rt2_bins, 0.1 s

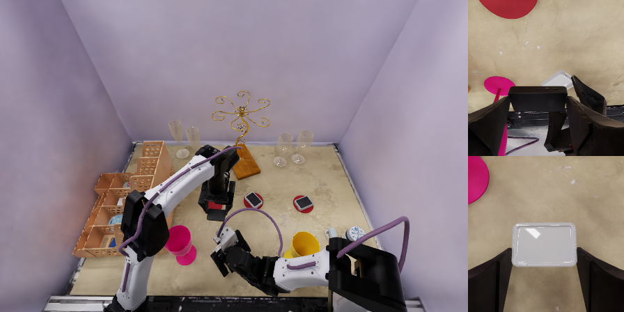R 184 33 29, 63 55 -55, 68 -73 4, 71. L 300 64 128, 0 0 -100, -12 -99 1, 67. Camera -54 9 814, 67 -1 -74, -1 -100 0

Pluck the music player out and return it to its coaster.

0 129 128 128 128 128 128 82 135 130 123 128 129 102 94
